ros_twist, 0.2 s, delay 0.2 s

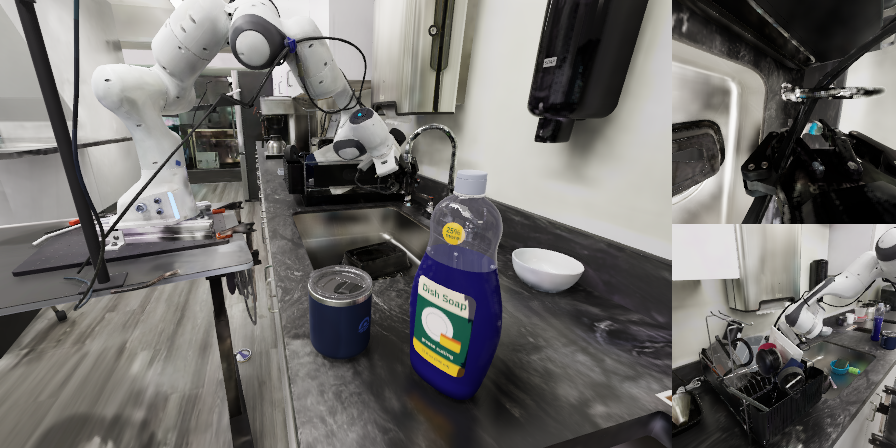R 765 -113 225, 69 15 -70, 71 1 70, 47. Camera 89 -971 464, 39 86 -33, 91 -41 0

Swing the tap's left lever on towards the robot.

twist: {linear: {x: -0.056, y: -0.050, z: 0.005}, angular: {x: -0.46, y: 0.05, z: 0.18}}
gripper: {position: 0.048}
